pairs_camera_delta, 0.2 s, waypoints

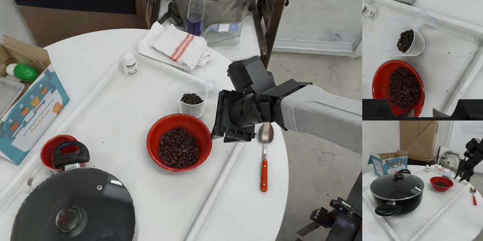R 91 42 764, -32 14 94, 93 20 29, 33. Camera 776, 0 -53 -85

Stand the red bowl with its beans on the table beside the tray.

position x=-7 y=+5 z=+6 rotation rx=-3.8 ry=-0.9 rz=-0.8 grip=+1
